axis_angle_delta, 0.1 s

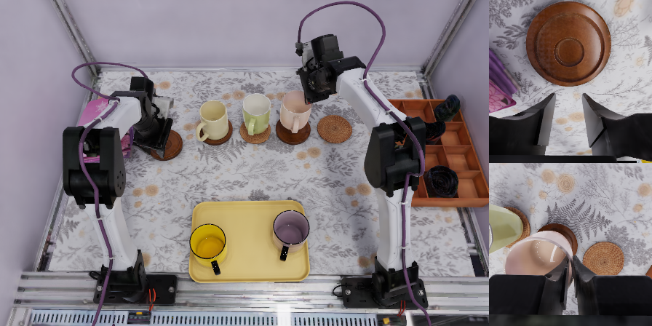R 521 -142 125, 54 22 -81, 38 -92 0, 6. L 388 304 47, 23 -6 -97, -24 -97 1, 40. Camera -187 14 954, 51 3 -86, 2 -100 -2

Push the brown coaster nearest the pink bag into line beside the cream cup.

right position: -0.1 -0.1 -2.2; rotation: -0.42 0.74 0.53 0.4; gripper: 0.0
left position: 0.1 0.0 -0.3; rotation: 0.46 -0.89 -0.04 0.1; gripper: 7.9
